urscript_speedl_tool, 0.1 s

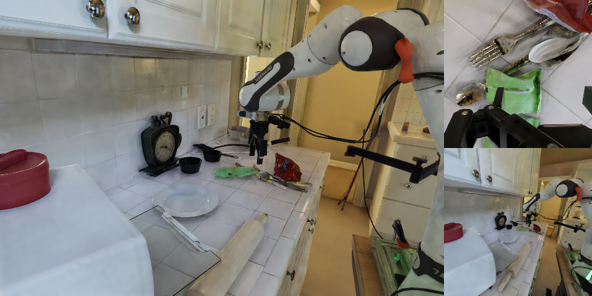R 157 378 1027, 1 100 2, 22 2 -98, 87. Camera 455, 2 31 95, 100 -6 0

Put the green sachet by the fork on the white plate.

speedl(in_tool([-0.009, -0.038, 0.010, -0.04, -0.01, -0.01]), a=5)
rq_move(1)
